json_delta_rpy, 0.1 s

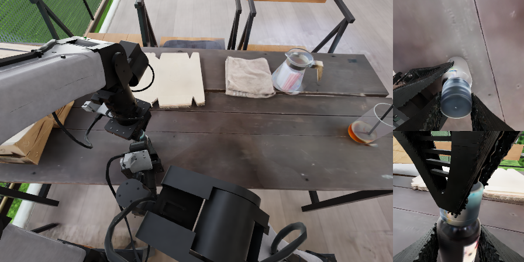R 305 163 40, 97 23 -7, 23 -97 2, 40. L 311 163 91, 1 1 -100, 93 -36 1, 31. Camera 72 8 537, 49 -1 -87, 2 -100 2

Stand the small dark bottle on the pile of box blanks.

{"right": {"grip": 0.00}, "left": {"rotation": {"roll": -0.1, "pitch": 0.0, "yaw": -6.1}, "grip": 0.00}}
